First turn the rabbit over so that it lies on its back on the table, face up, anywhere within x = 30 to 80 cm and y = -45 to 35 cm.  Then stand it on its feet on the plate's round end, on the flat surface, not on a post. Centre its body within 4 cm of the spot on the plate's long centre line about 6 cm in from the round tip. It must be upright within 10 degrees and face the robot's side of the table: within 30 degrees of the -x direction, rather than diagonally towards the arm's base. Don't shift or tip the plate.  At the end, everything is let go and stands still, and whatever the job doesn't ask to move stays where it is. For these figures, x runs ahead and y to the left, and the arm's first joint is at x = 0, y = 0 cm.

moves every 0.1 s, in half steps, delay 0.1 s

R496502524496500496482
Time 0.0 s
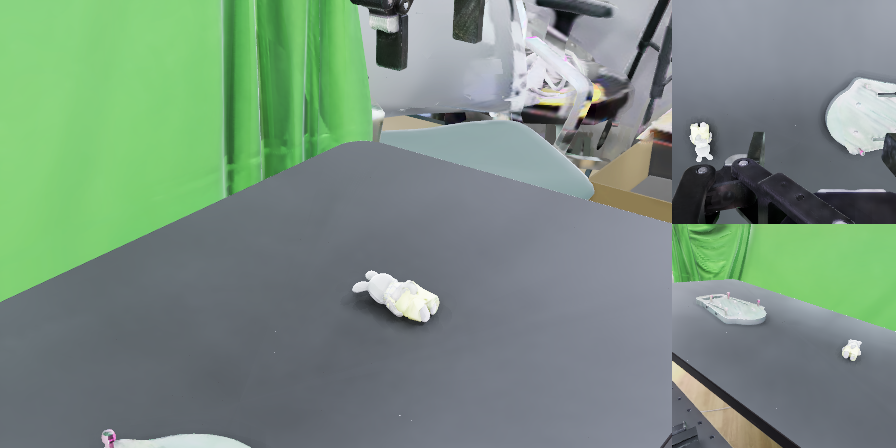C526 R517553418500600498437499423084e605471339

R494504551493498491481
R490520573491498487485
R490534591489498485494
R490548597487496483500
R491540581489496485500
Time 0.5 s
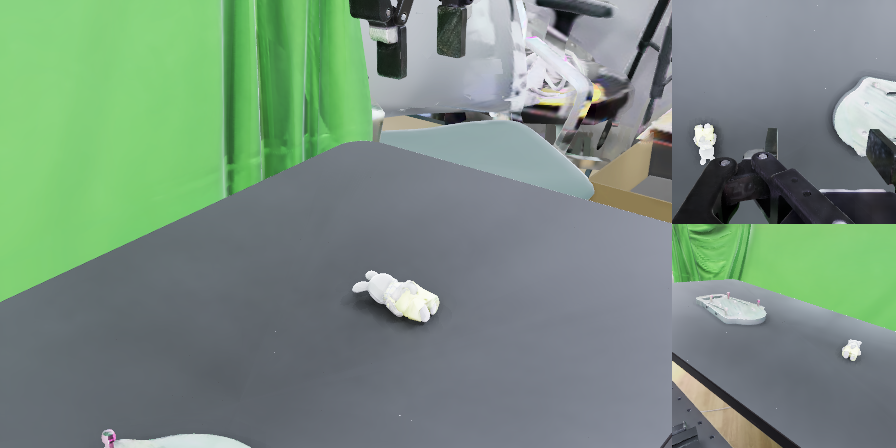C526 R516557425504600495436498423065e599468346

R489544581491496485500
R489546581491496485500
R489550587491496485500
R492540573493496489500
R492544577493496489500
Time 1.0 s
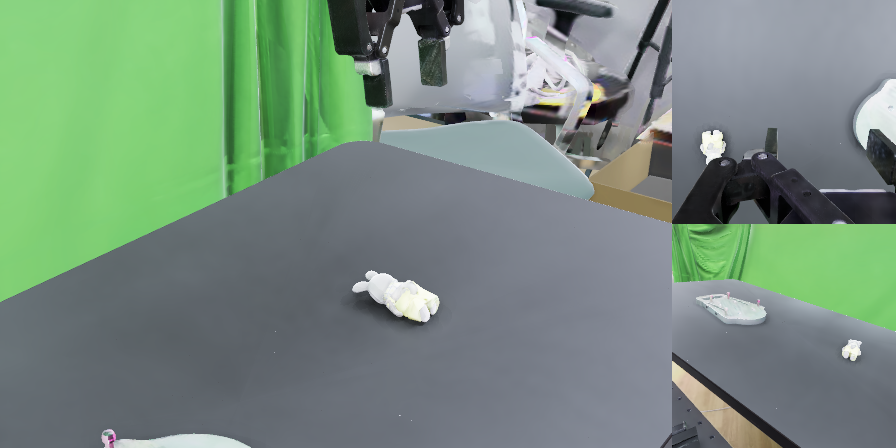C526 R515567437512599488437498422065e585467360

R493548579493496489500
R491554585493496487500
R494544573493496489500
R492550575493496489500
R492554577491494487500
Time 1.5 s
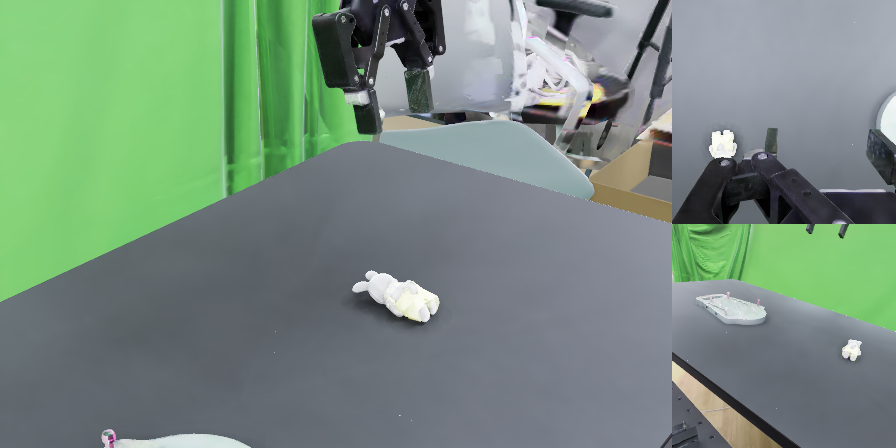C526 R513576448518597484437499422065e573469372

R493558583491494487500
R496546569491496487500
R498550568491496487500
R498552570491496485500
R498556576489496485500
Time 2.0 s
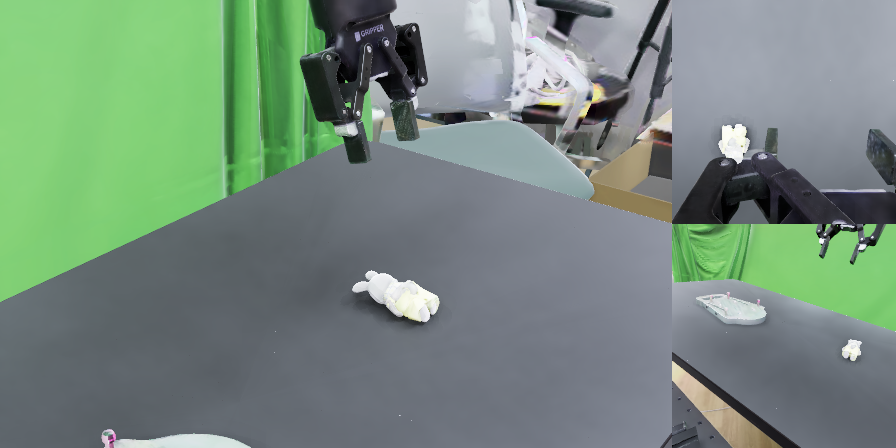C526 R511588459525595480438499421065e562476386

R499546564491496487500
R498550566489496487500
R498554568489496485500
R498560574489496485500
R499548562491496487500
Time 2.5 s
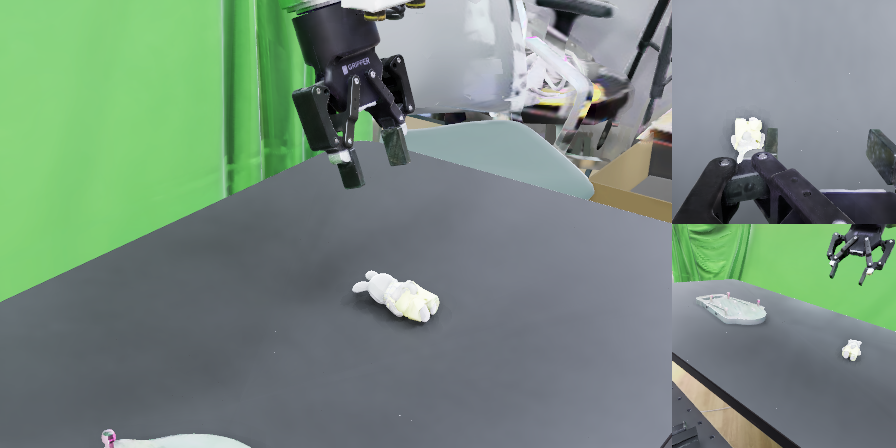C526 R511597468530592476439499421065e554484396

R499554564491496487500
R500558566491496487500
R498564572489496485500
R499552560491496487500
R499558562491496487500
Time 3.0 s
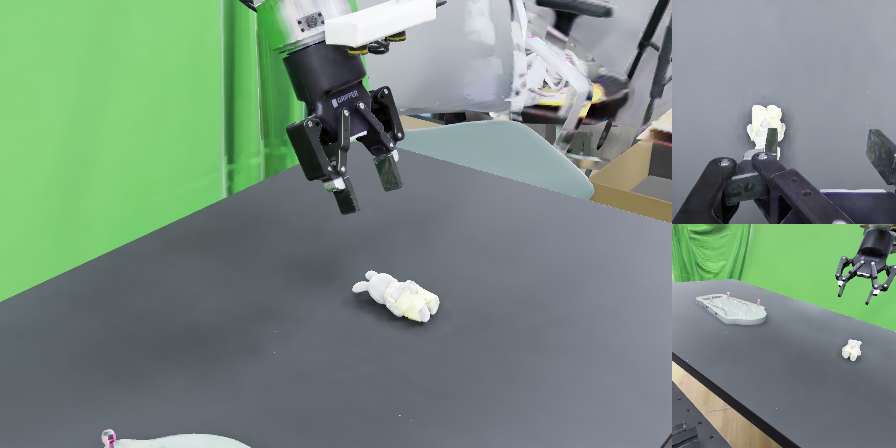C526 R510610479537589472439500421065e546498407

R499560560491496489500
R499558558491496489500
R501554554491496491500
R502538544493496491500
R503532536495496492500
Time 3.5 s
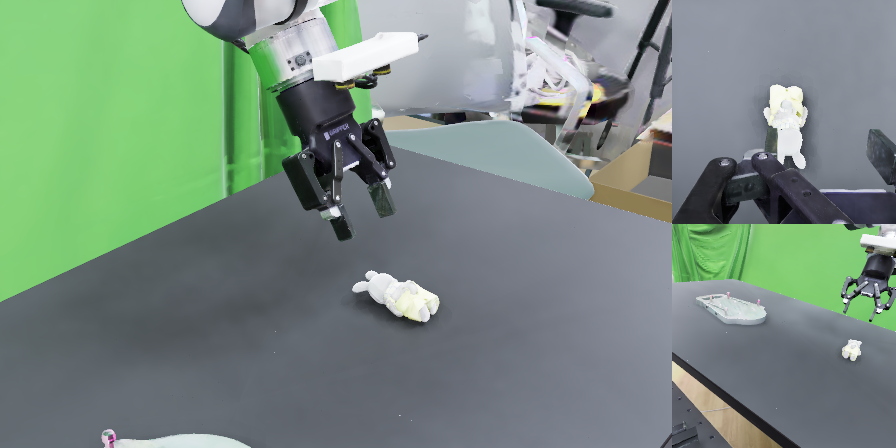C526 R509620486541586469440500420065e541511415

R505526530496496494500
R506522524496496494500
R508518521496498494500
R510516519496498494500
R509516517496498494500
